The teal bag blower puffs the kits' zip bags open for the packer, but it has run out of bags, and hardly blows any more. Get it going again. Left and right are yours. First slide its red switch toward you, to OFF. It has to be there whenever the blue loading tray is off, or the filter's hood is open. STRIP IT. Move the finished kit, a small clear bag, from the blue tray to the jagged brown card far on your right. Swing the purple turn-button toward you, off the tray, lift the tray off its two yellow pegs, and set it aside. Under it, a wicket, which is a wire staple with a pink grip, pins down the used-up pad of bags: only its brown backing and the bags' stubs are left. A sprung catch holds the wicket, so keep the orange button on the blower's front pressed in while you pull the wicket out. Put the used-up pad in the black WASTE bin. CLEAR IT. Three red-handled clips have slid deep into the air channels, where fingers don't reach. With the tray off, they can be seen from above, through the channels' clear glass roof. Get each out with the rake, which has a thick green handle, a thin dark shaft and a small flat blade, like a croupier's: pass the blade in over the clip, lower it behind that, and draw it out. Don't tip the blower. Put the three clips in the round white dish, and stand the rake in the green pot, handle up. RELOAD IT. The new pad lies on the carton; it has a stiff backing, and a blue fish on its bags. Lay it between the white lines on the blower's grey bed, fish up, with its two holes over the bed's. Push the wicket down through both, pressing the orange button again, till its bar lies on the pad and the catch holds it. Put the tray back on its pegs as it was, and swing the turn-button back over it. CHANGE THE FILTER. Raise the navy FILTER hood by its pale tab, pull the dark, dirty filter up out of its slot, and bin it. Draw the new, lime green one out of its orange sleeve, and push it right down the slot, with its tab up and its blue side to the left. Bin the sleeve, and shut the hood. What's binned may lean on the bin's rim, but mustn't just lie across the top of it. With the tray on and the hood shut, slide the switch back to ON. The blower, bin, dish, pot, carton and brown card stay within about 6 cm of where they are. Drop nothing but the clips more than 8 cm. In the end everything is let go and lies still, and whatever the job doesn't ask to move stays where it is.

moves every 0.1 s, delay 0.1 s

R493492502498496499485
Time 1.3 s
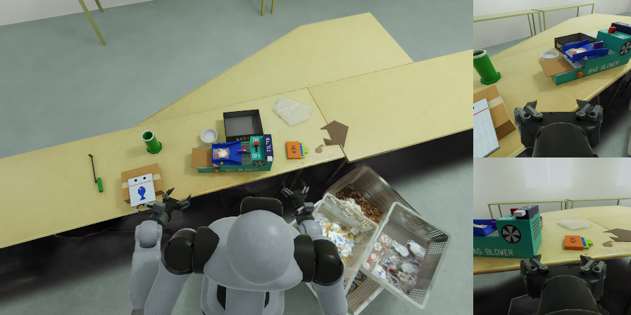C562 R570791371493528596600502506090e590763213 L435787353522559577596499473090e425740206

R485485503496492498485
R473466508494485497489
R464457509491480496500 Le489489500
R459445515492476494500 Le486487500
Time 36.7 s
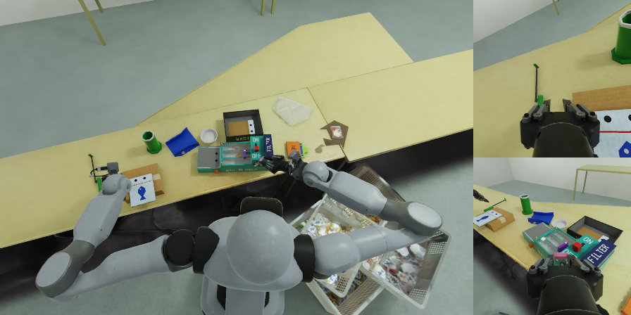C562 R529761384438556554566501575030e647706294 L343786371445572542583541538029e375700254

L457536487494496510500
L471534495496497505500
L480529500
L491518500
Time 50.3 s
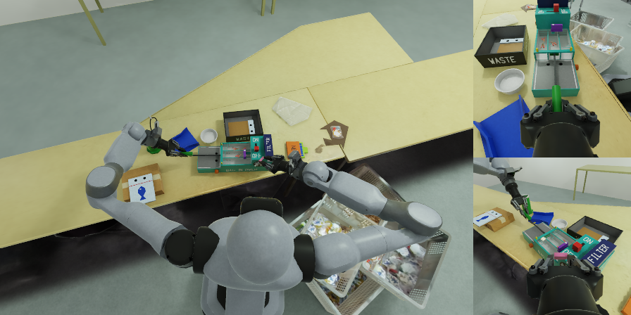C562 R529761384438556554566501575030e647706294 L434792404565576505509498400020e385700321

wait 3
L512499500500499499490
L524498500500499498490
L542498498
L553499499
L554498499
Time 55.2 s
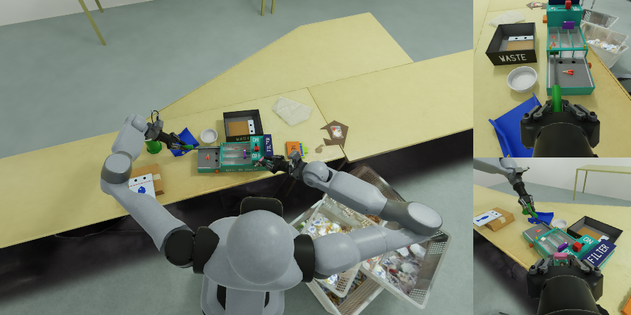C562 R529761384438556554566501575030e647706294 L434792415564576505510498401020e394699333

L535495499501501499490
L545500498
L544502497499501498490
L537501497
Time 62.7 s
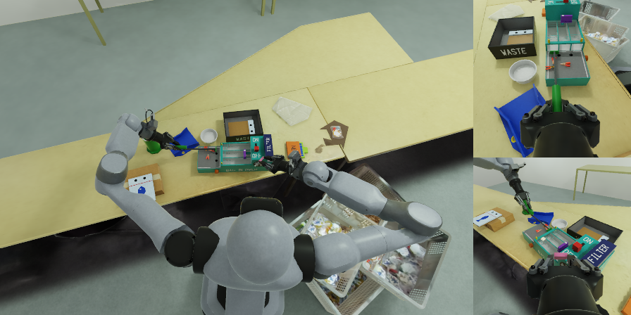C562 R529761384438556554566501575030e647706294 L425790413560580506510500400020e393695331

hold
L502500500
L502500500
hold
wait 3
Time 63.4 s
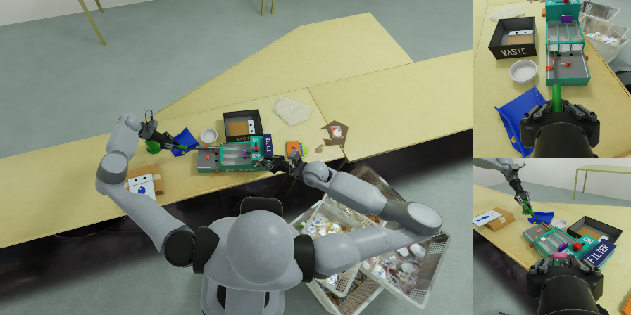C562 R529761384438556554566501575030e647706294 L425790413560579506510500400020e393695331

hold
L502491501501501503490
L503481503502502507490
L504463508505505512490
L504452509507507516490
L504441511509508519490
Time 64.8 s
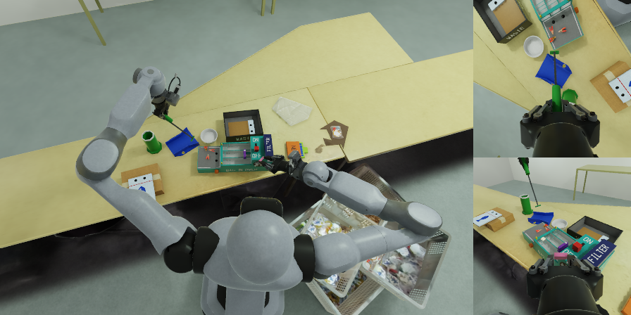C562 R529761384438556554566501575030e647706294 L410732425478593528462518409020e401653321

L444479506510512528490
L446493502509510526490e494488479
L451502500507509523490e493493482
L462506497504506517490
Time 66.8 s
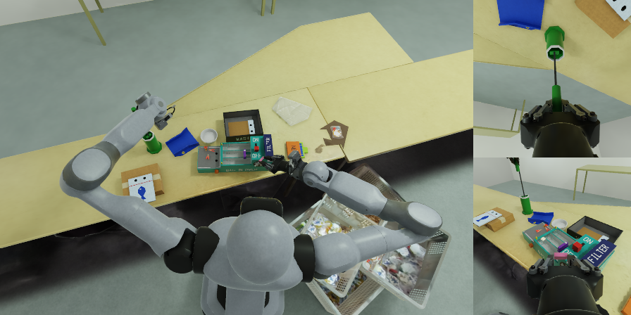C562 R529761384438556554566501575030e647706294 L380739427447571547439507421020e398652315

L491544506494500494490
L490541507494500493490
L490540507494499494490
L493532505496499496490
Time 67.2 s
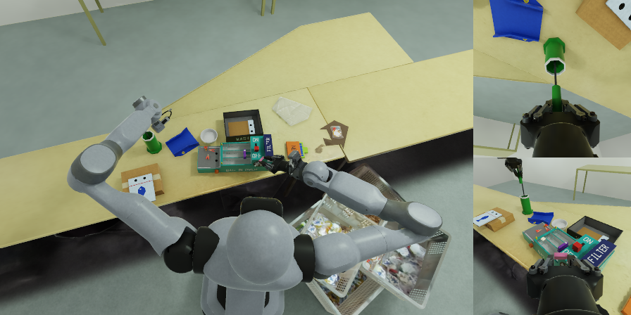C562 R529761384438556554566501575030e647706294 L376756430455579541439507421020e397659321

L497524504498500498490
L500511503
L500504501
L501500501500500499524
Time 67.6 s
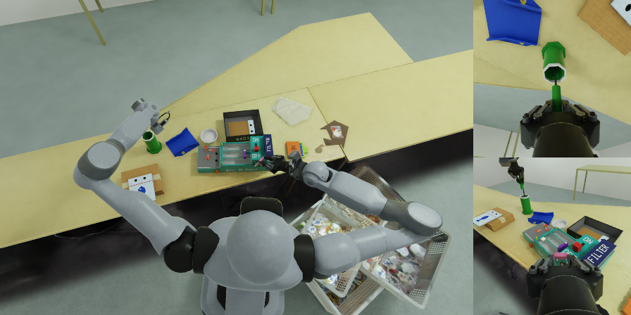C562 R529761384438556554566501575030e647706294 L375762431456580540440506420020e397662324

L502501501500500499524
L502500501500500500521
L501501500499500500506
hold
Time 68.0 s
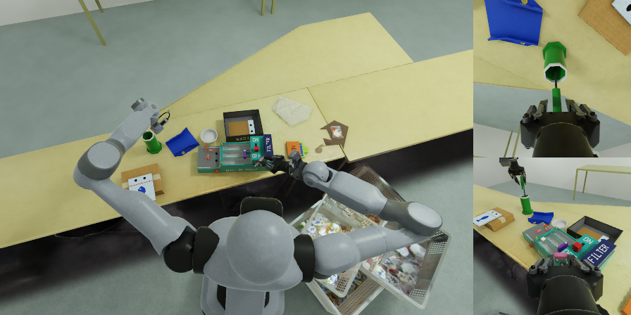C562 R529761384438556554566501575030e647706294 L375762431456581540440507420043e397662324

hold
hold
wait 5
L505490496
L510481491
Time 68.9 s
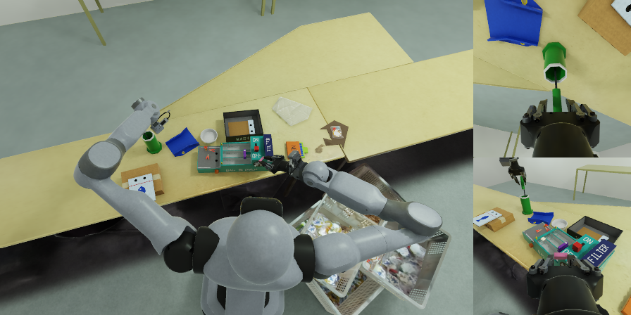C562 R529761384438556554566501575030e647706294 L376762430456581539440506420043e398661324

L521478487500503500500
L529482482500506499500
L541500480498512498486
L549516479496517498485
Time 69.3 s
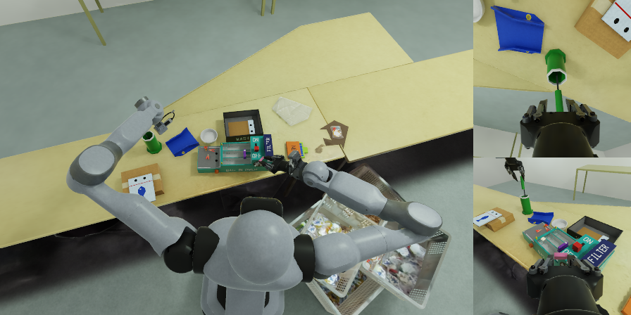C562 R529761384438556554566501575030e647706294 L388755425461582542433506426039e396658318

L555527476495520498490
L557528475495520498500
L558529474495520498500
L558528475495521498500
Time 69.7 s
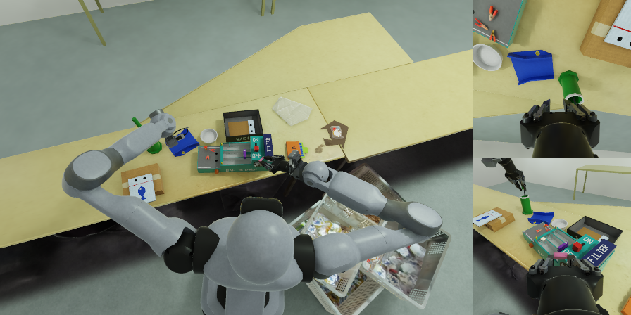C562 R529761384438556554566501575030e647706294 L408764418474585546417504445029e395657316

L558529475495521498500
L559528476495521498500
L559529475495521498500e505507514
L558528475495520498500e507508517
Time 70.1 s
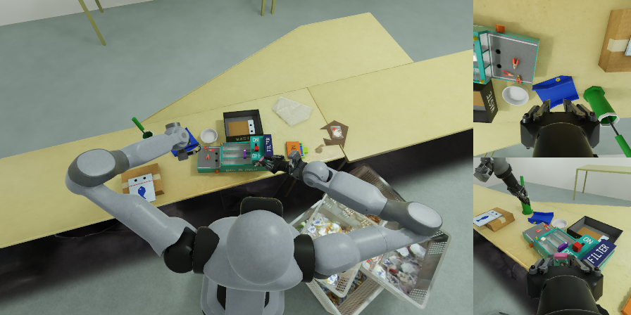C562 R529761384438556554566501575030e647706294 L434776409492589546403504475029e397658320

L556527476495519498500
L554525478495519498500
L540520482496514499500
L527514487498510499500
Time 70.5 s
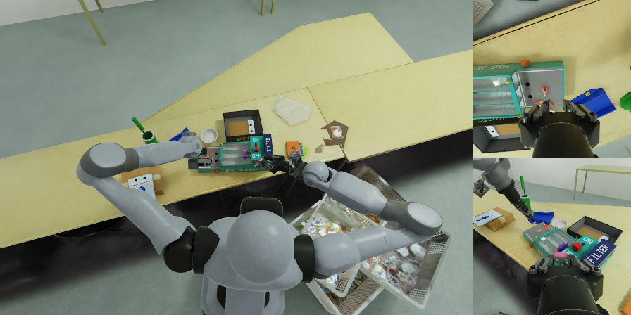C562 R529761384438556554566501575030e647706294 L455786402505592540400506500029e401660326

L514507494499505500500
L505503498
L501500500
hold
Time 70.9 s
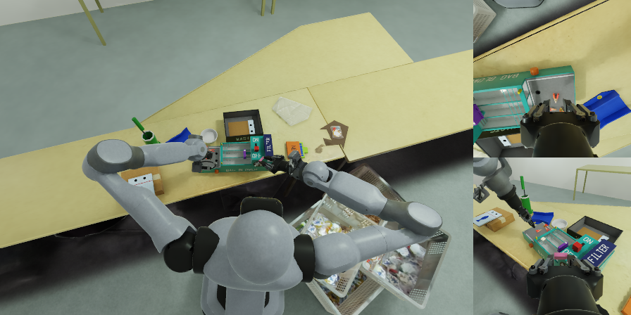C562 R529761384438556554566501575030e647706294 L458788401507592539400506504029e403661330

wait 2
L500511504502505500500
L500523507503510500500
L498529506501507500500
L498527508
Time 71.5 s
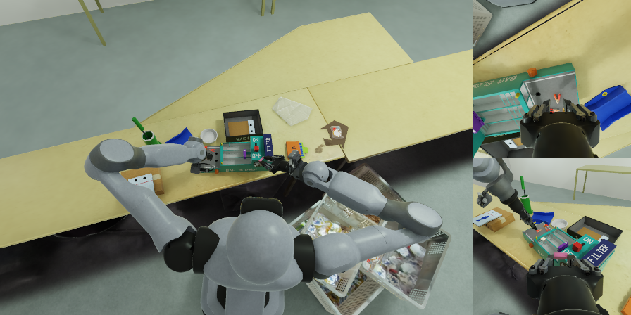C562 R529761384438556554566501575030e647706294 L459793403510591541401506513029e403663331

L499515506
L500505502
L500501500500500500494
L500501500500500500494
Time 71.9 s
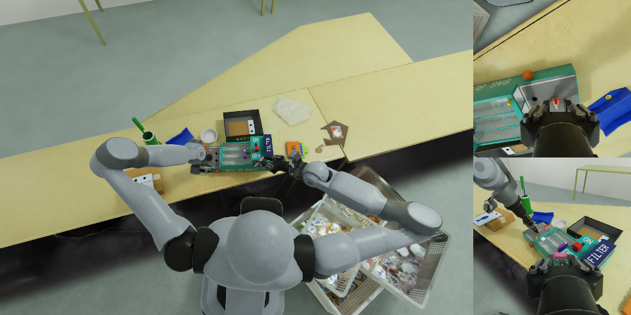C562 R529761384438556554566501575030e647706294 L458798404511591541401505514028e404666334

L500501500500501501487
L500501500500501501487
L500501500500500500488
L499500500500500500490
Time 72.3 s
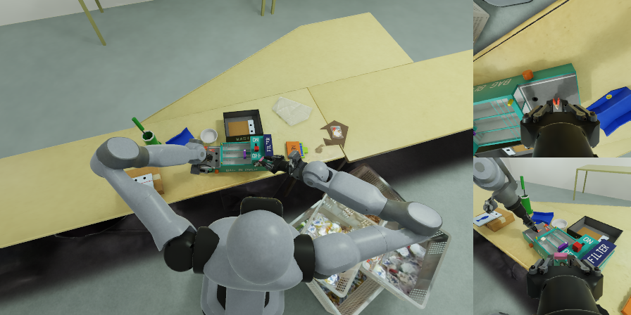C562 R529761384438556554566501575030e647706294 L459798404511591541401505515016e405666335

L500500500500500500494
L500500500500500500494
L500500500500500500494
L500500500500500500504
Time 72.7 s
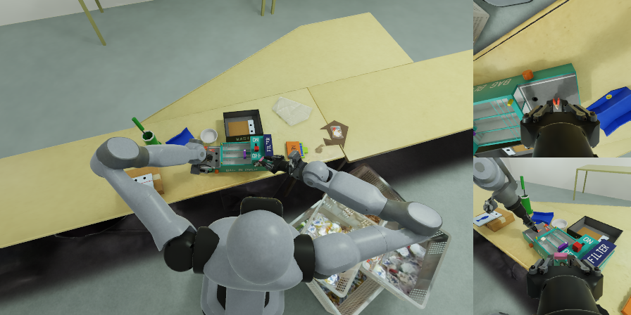C562 R529761384438556554566501575030e647706294 L459798404511591541401505515016e405666334

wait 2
L500490501
L500480502
L502478515
L504482526
L507488545
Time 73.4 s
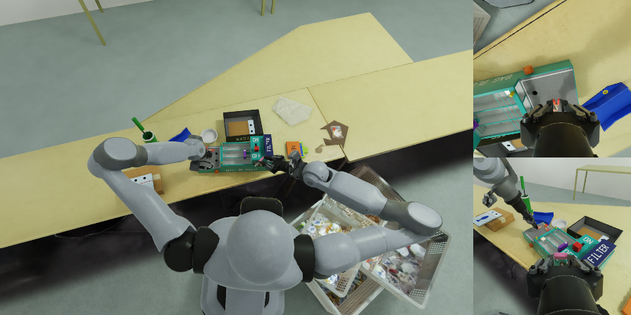C562 R529761384438556554566501575030e647706294 L458792409510591540401505514016e407664335

L508494558
L507497564
L507497565
L506508553
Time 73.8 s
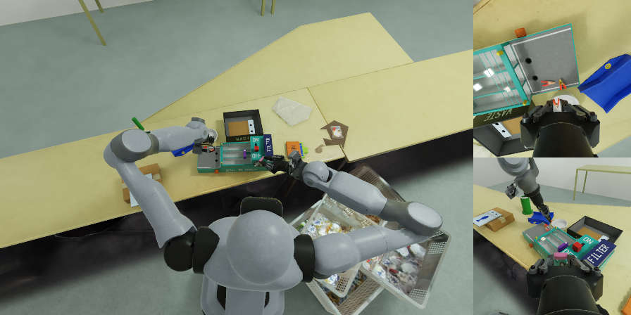C562 R529761384438556554566501575030e647706294 L461791432511591540401505515016e416668343

L504519541
L501530521
L502532510
L502529502
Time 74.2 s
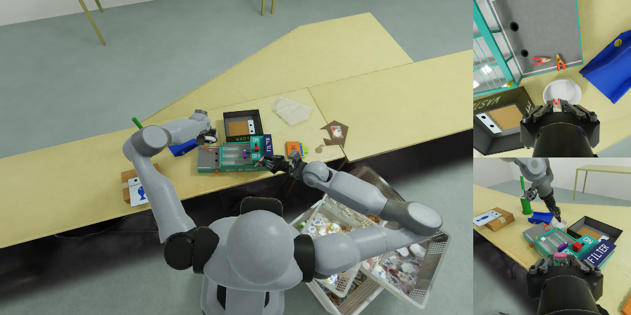C562 R529761384438556554566501575030e647706294 L461801442510591541401505514016e423675351

L502525500
L502513501
L502504500
L502498502500500500514
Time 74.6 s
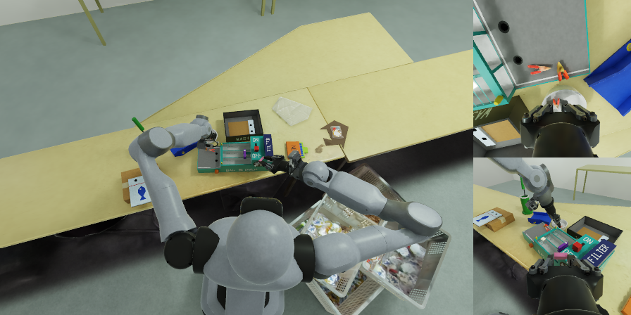C562 R529761384438556554566501575030e647706294 L461808442510591540401505514016e425680353

L502499502500500500511
L503499501500500500507
L503499500
L502499500
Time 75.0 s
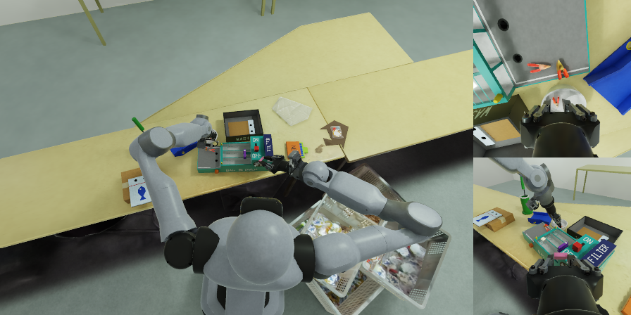C562 R529761384438556554566501575030e647706294 L461808443510591540401505514026e425680353

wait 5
L500490500
L500480499
L498465496500499499500
L497458492500497499500
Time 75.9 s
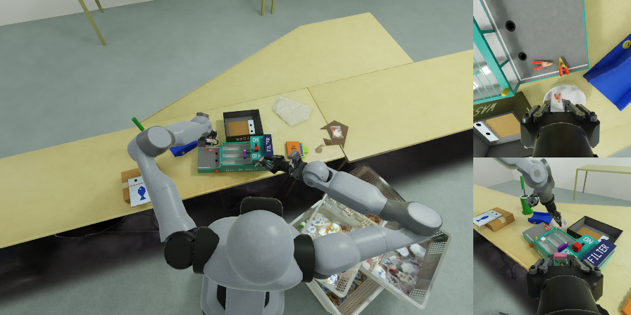C562 R529761384438556554566501575030e647706294 L462801441510591540401505514026e423675351

L494463479499492500500
L492473465497488500500
L490485455496486500500
L488492453496484500500
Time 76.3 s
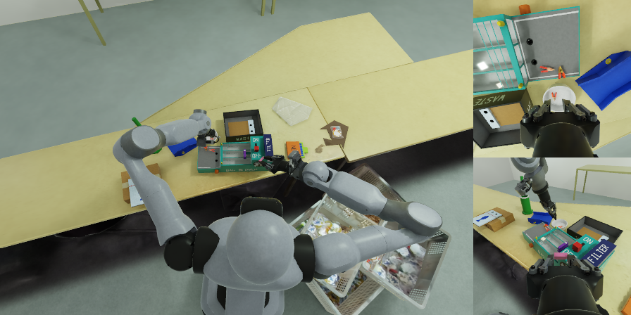C562 R529761384438556554566501575030e647706294 L459788429504592538400505497026e417666344

L490498461496487500500
L493498472497492500500
L495498487499496500500
L497500496
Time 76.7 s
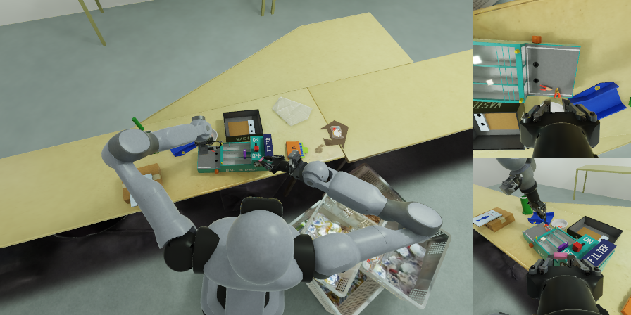C562 R529761384438556554566501575030e647706294 L457787417499594534402505483026e413663340

L497501500
L497501500
L497501500
L497501500
L498500500
hold
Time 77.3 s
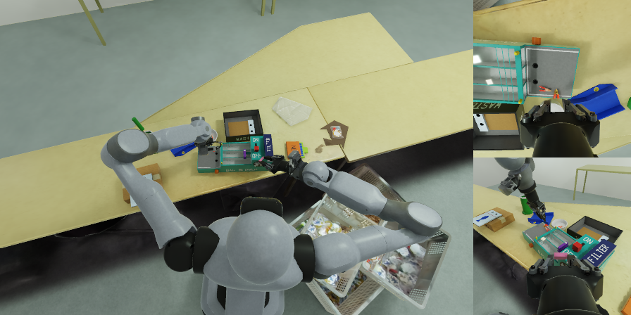C562 R529761384438556554566501575030e647706294 L456788417499594534402505483026e413663340

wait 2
L499512504
L498524508
L498529508
L498526508
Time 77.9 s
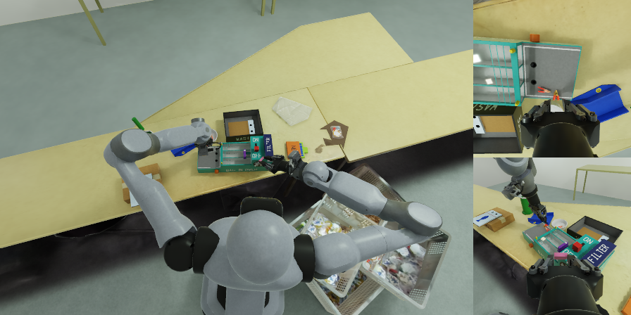C562 R529761384438556554566501575030e647706294 L455794419499594534402505483026e414666342

L499515505
L500506501
L501501501500500500494
L501501501499500500494
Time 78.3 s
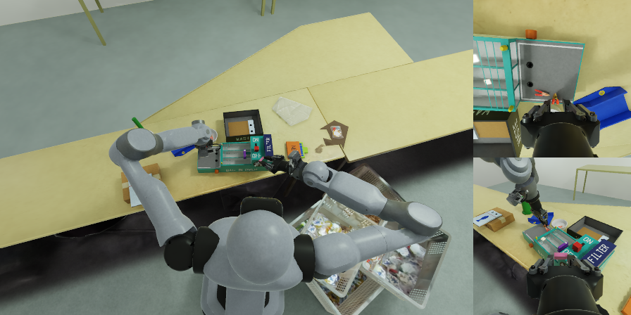C562 R529761384438556554566501575030e647706294 L455798420499594534402505482025e416669344

L502501500499500500487
L502501500500500500488
L502500500500500500489
L501500500500501500492
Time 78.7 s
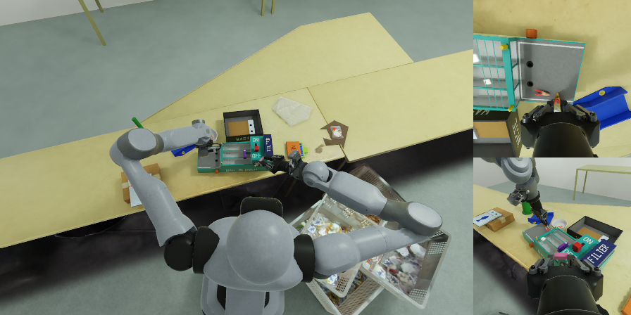C562 R529761384438556554566501575030e647706294 L455798421498594534402505482013e416669344

L501500500500501500492
L500500500500500500495
L500500499500500500504
hold
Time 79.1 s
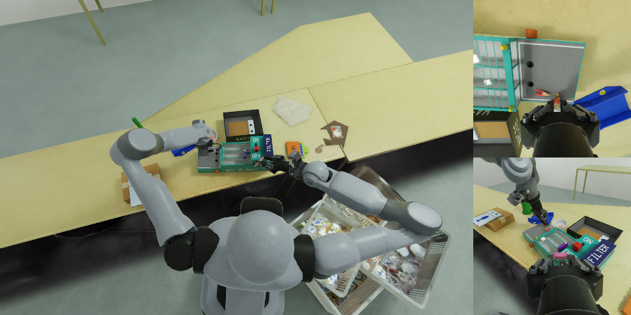C562 R529761384438556554566501575030e647706294 L455798421499594534402505483013e416668344

hold
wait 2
L500490501
L500481502
L499478514
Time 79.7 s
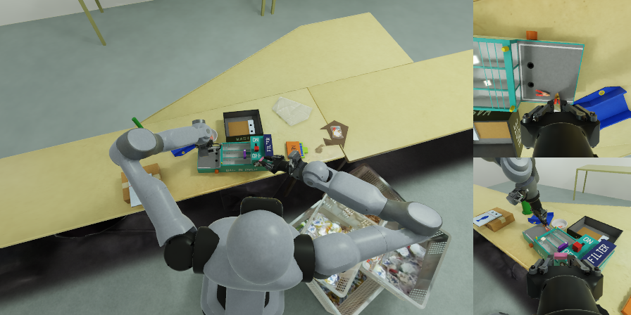C562 R529761384438556554566501575030e647706294 L455796420498594534402505483013e416668344

L499482524
L498489542
L499496552
L497511546
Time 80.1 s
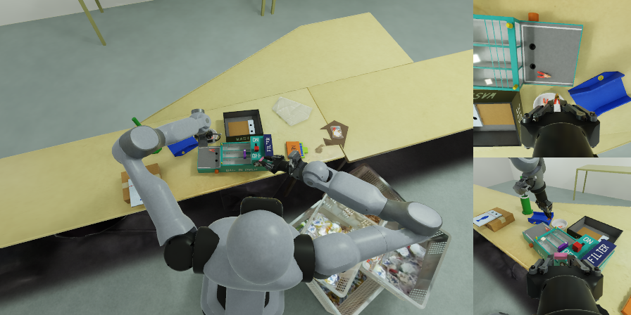C562 R529761384438556554566501575030e647706294 L455791434499594533401505483013e420669347

L496522536
L496530518
L498531508
L500529503
